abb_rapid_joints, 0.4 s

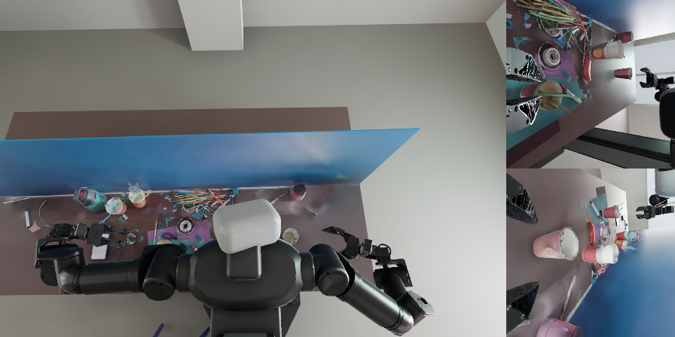R joints 51 -52 -6 -81 -38 -53 68, 138 -311 109, 30 90 -31, 95 -31 0, 77. L joints 36 84 -22 -55 80 -72 -104, 142 488 183, -8 -86 -51, -100 9 0, 17. Camera -16 -28 1380, 36 0 -93, -1 -100 -1
T_ROB_R: MoveAbsJ [51.4,-51.6,-5.8,-81.0,-38.2,-52.8,68.4], vmax, fine, tool0;
T_ROB_R: g_MoveTo 76.8;
T_ROB_L: MoveAbsJ [35.8,83.5,-22.5,-54.6,80.2,-72.1,-103.5], vmax, fine, tool0;
T_ROB_L: g_MoveTo 17.0;

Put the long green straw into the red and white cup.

T_ROB_R: g_MoveTo 77.1;
T_ROB_L: MoveAbsJ [35.0,83.9,-23.5,-54.6,80.7,-72.5,-103.7], vmax, fine, tool0;
T_ROB_L: g_MoveTo 18.4;
